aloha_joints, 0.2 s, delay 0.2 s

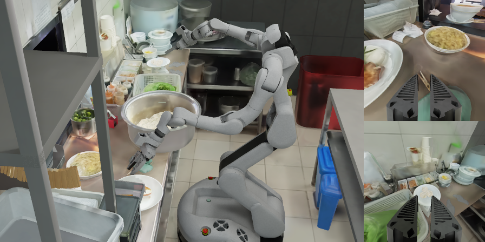R joints -71 -69 17 -103 102 -48 -50, 470 -593 275, 71 -35 -61, -45 -89 0, 44. L joints 50 -1 -9 -87 -29 60 43, 537 354 24, 56 31 -76, 49 -87 1, 39. Base. Camera 64 2137 1491, 10 -84 -54, -99 -12 0
[0.868, -0.014, -0.150, -1.511, -0.509, 1.053, 0.744, 0.33, -1.244, -1.197, 0.303, -1.796, 1.773, -0.846, -0.879, 0.36, 0.000, 0.000, 0.000]

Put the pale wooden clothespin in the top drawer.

[0.872, -0.013, -0.148, -1.499, -0.506, 1.038, 0.736, 0.34, -1.244, -1.197, 0.303, -1.796, 1.773, -0.846, -0.879, 0.37, 0.000, 0.000, 0.000]
